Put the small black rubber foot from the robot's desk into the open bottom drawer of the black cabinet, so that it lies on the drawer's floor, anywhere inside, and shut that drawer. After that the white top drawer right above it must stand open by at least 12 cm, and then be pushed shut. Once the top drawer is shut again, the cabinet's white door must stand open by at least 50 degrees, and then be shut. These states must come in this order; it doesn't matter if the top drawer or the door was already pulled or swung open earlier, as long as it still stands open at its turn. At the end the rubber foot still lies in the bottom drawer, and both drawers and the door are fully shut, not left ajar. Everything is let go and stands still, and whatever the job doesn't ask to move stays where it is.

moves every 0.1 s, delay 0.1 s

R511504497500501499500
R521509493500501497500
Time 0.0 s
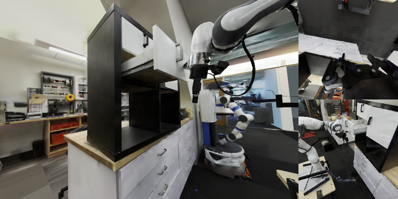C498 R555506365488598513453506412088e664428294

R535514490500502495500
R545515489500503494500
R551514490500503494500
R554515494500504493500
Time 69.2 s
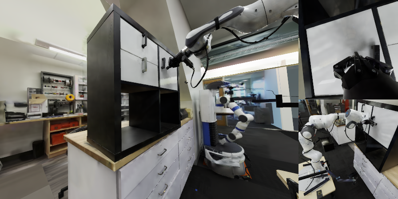C498 R543427455434538566425479437001e645429319

R501502501
R501502501
R501502501
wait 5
R501501499
hold
R501501498
R502501497
R502500497
R502500496
R503500495
R503500494
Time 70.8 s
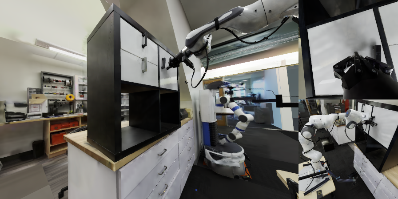C498 R543427456435538566425480437001e645429319

R503500494
R503500493
R512499485
R520497477
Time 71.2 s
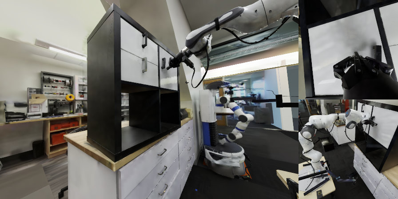C498 R544427456436538567424481438001e646429319

R526491468499499503524
R528485462499498504524
R526481461500497504521
R521482462500496504512
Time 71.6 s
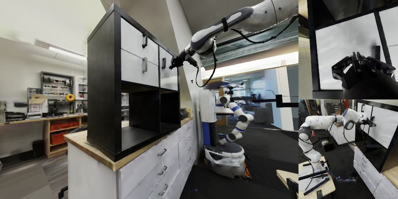C498 R550426452438539568422482440017e654428317

R514488468499496503500
R515487466499496503520
R517484464499497502520
R515486468499497502517
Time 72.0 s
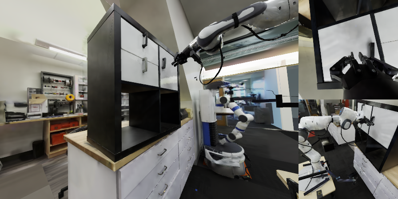C498 R555422447437537568423481439032e662428314

R511490473499497501507
R507495479
R503498483
R502499485
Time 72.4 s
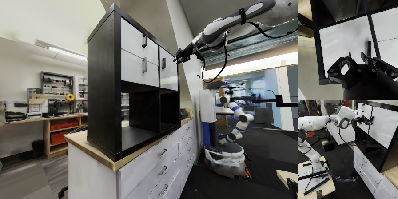C498 R558419444436537567424480438045e666428312

R501498485
R502498487
R503498490
R503499495
